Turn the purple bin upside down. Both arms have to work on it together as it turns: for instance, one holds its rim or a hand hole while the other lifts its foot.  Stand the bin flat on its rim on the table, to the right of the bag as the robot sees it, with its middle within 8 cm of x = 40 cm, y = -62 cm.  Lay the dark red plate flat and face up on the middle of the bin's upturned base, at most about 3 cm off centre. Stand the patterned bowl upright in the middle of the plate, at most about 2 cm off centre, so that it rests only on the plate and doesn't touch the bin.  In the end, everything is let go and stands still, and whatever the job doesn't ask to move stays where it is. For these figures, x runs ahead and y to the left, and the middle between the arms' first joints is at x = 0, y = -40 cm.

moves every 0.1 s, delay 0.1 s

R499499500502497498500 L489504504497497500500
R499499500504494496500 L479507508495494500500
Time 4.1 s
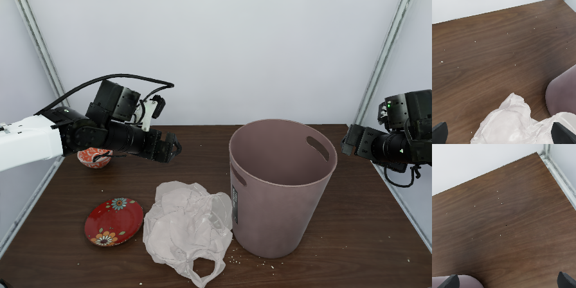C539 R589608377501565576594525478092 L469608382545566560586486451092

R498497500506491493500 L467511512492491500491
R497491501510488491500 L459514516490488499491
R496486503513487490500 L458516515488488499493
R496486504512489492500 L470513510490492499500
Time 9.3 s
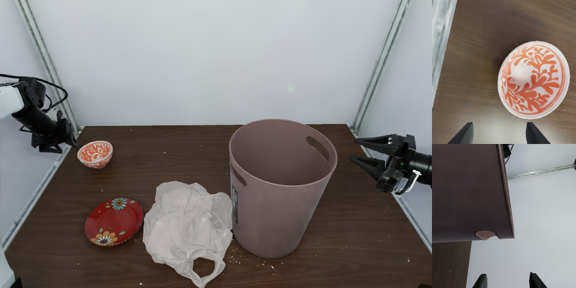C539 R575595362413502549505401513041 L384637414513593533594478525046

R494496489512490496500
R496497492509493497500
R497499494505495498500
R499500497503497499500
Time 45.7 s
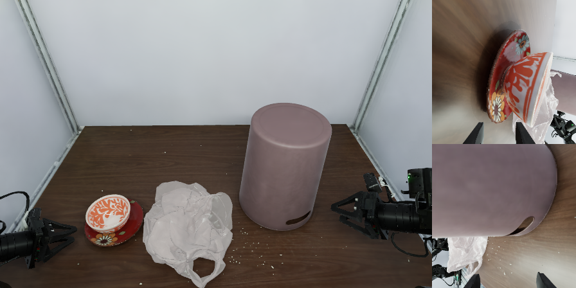C539 R574637351431553549560580499054 L410653349566550556539414532031

L511525503
L509519502
L507511506
L506506508
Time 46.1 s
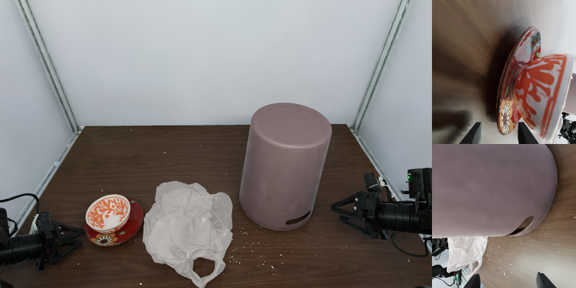C539 R574637351431553549560580499054 L413658349567551554538414533031

L509505506
L509506504
L507506501
L506506501
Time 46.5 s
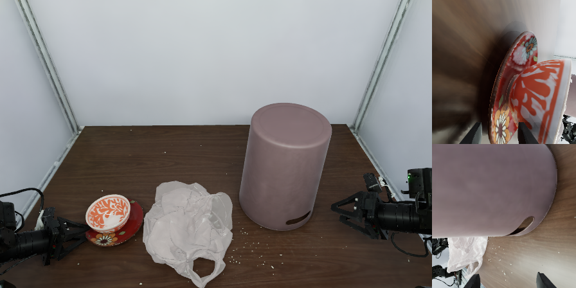C539 R574637351431553549560580498054 L415658353567550555539414532031

L507506501
L508507500
L506506499
L504506497
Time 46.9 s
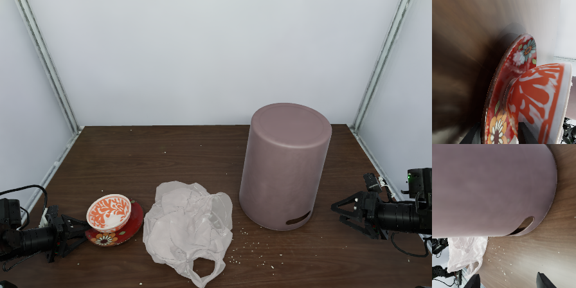C539 R574637351431553549560580498054 L417658354566551555539414532031

L502505496
L503505495
L503505495
L503505495
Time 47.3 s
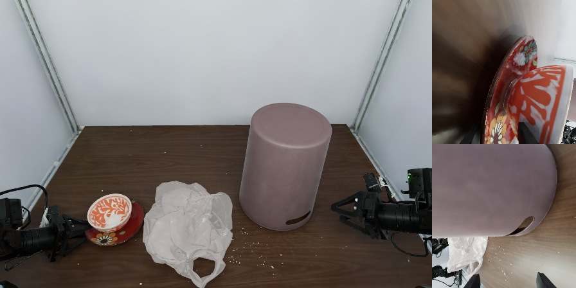C539 R574637351431553549560580498054 L417658355566551556538414533031

L502504495
L501503497
L501502498
hold
